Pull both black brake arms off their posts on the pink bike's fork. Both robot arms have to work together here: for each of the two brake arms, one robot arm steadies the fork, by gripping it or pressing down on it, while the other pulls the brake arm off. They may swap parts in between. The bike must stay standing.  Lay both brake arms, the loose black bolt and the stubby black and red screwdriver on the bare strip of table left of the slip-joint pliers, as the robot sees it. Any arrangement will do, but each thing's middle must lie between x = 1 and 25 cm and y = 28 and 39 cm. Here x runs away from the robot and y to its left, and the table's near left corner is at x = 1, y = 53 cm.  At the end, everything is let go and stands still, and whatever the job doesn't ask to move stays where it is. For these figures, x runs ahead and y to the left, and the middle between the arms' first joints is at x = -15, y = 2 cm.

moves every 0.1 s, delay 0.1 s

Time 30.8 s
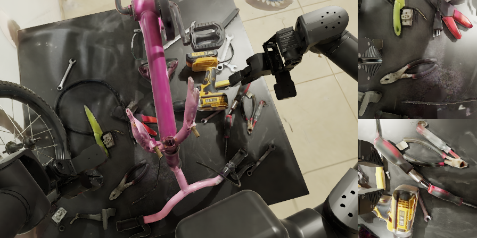C572 R548723356468595507408471473040e625650305 L439715270510599509544504410005e438581218

L494531474493507508495e487513514
L497521482495505505495e481513504
L501509492498503502495
L501503496
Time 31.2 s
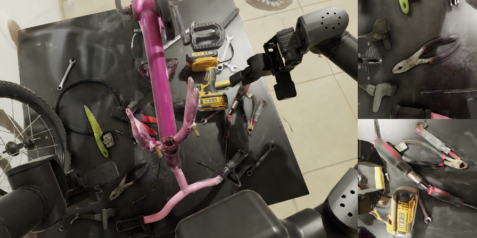C572 R549724356468595506408471474040e625650305 L436726262500600501535501406005e435585224

hold
hold
hold
hold
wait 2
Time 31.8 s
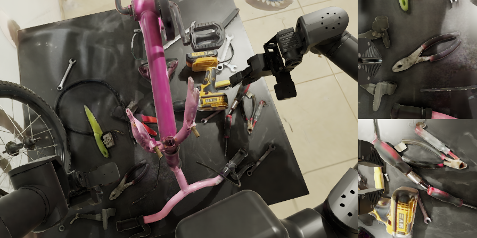C572 R549724356468595506408471474040e625650304 L436726261499600500534500406005e434586224

hold
R499501500499504499500 L498508499
R497502500498509499500 L495516498
R495503499498514500491 L493522496499499499495e478518505
R495504498497518499491 L491524496e476521505
R494505497497519499489 L494520498
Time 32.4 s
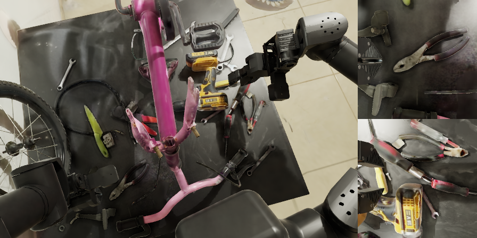C572 R547724357470595509405471491036e627650303 L434733260499600500534500406005e429590226

R493505496497519499493 L495516499
R494504496496520499491 L495512499
R493504496496520499493 L496510499
R493504496497519499491 L498505499
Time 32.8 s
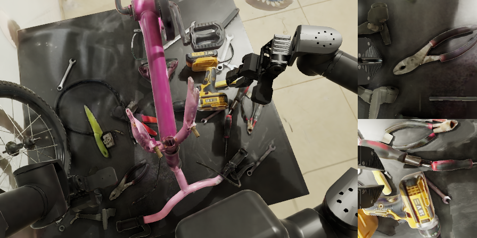C572 R545726357475596513407472522025e630650300 L432739260500600500534500406005e425595229

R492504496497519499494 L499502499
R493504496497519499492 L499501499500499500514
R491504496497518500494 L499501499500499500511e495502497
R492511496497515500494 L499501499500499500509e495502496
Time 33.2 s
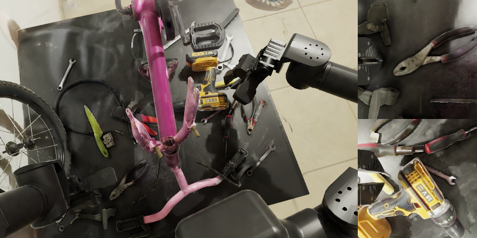C572 R543728357480597515417475550017e630651300 L432740260500600500535500406010e425596229

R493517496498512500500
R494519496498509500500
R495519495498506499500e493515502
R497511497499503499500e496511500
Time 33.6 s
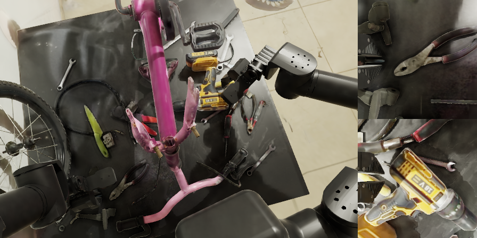C572 R541735356484597516428477565012e627655302 L432740260500600500535500406015e424596229

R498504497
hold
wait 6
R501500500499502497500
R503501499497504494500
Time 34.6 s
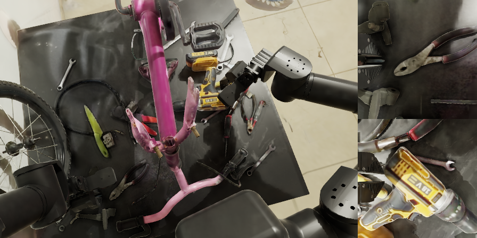C572 R541736356485598515428479566012e626657303 L432740260500600500535500406015e424596229

R502500499496506491500
R504500499495508488500
R502500499494508487500
R503500499494508486500
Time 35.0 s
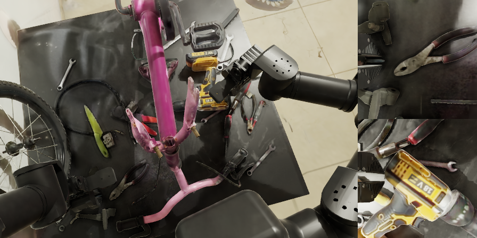C572 R543736354502600508433495574012e619660307 L432740260500600500535500406015e424596229

R503500500495508487500
R502500500495508487500
R503506500496506491500
R503512501498503496500e489492507
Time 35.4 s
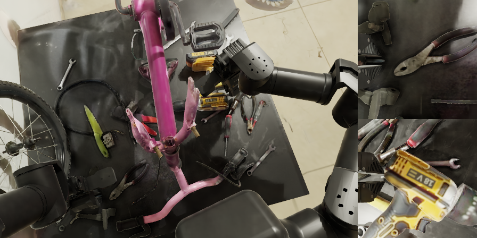C572 R545737353521598498443514581012e607662313 L432740260500600500535500406015e424596229

R505513500e496490504
R505508503
R503504502501500499488
R502502501500500499488
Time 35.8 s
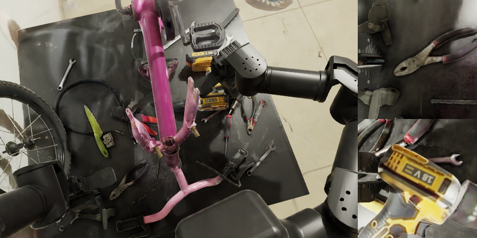C572 R546741353523597497445516582007e605660314 L432740260500600500535500406015e424596229

R501502500500500500494
hold
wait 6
R498491500
R496481501
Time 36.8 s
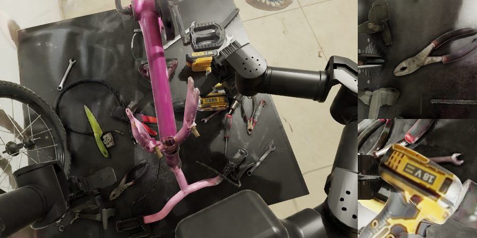C572 R546741353523597497445516582005e606660314 L432740260500600500535500406015e424596228

R494468502502500505496 L500490500
R495462502504500510496e523478495 L500480500
R498462499507499516496e538477487 L502463500503497495500
R500464496509497518496 L506451498505494490500
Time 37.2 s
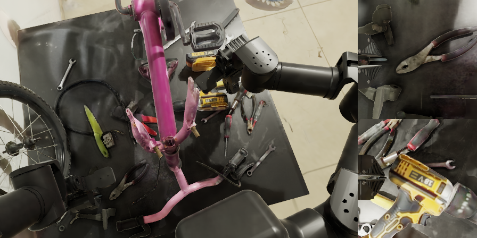C572 R544730353513599500443508582005e611655313 L433735259502600499536499407015e425593223

R489459484511488514496 L509443500504488485500
R476454473513479509496 L515439502503485481500
R467450470515475508496 L515438508501483481500
R467447474516476508496 L516438511499483481500
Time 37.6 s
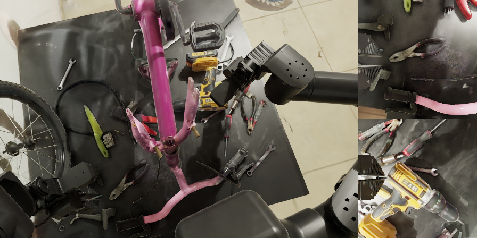C572 R538713345494599516428485568005e624649306 L439712257526597503550489414015e426585202

R467445477516477509496 L516439516498483482500
R466443479517478510496 L516441518497482482500
R467441483518479510496 L516442521497482483500
R467440485519479510496 L516443524497481484500
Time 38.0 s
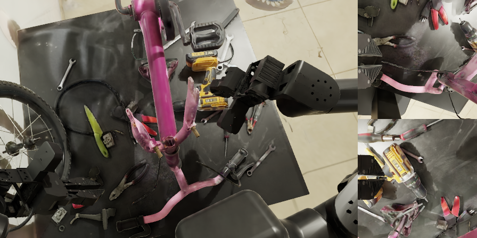C572 R524692335474591533414463535005e627644303 L448686263552585508565467431015e431581193

R469440489519480510496 L515445528498481485505e513493493
R470440491520481510496e501498499 L514446530500482486505e512494494
R470442494521482510496e498500502 L514447535502482486500
R469447494520482509496 L513450538503482487500
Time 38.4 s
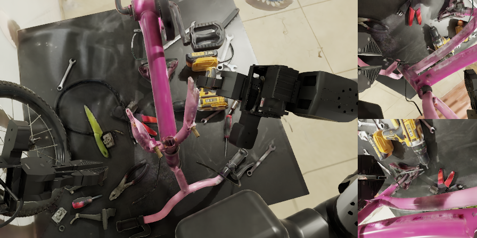C572 R511668331451574546416447496005e628641303 L456663274567571522571448453019e437578191

R470451499521483508496 L511455542506483488500
R469451503522483508496 L509458547509483489500
R467459505522483506496 L507465552513485490500
R465463508522483505496 L506471555516487492500e484508502
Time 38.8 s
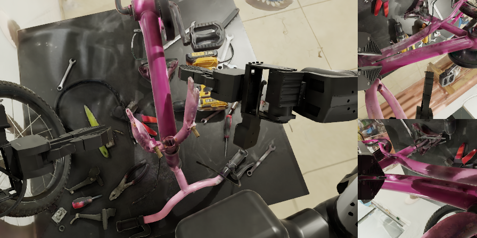C572 R497649331431553550428446457005e625641305 L462645294571553547570438465020e439577192

R461469510521482504496 L505482557520491492500e468517510
R458474513521482503496e469507520 L505489559524495493500
R457480514518484503496e464508520 L503500553522497494500
R456483513515485503496 L502506546520499495500
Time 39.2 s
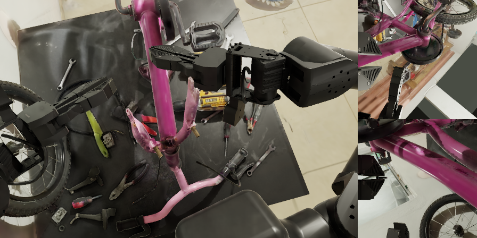C572 R480637335416534543446462425005e616641312 L463636318568527568569443454020e429583198

R467489510511489501496 L501507532514500497500
R478492507507493500496 L500507522509500498500
R490495503504496501496 L499501511505500499500
R497497501 L499501503
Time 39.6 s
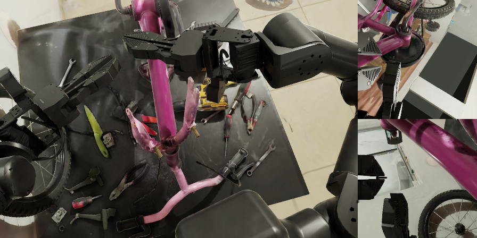C572 R468633338410526534459474413005e606642317 L464639330569511572566450444020e420591210

L499498501
hold
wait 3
L503500503502501504500
L507501506504502507500
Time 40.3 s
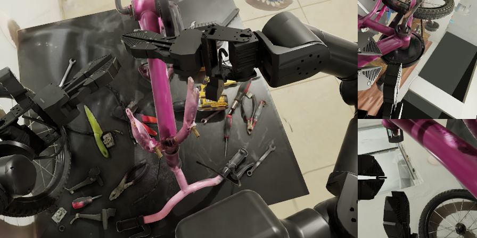C572 R468633339410526534460474412005e605642317 L464638330569511572566451444020e420592212

L509503508504502508500
L510504509504502508500
L511503511503501506500
L511503512
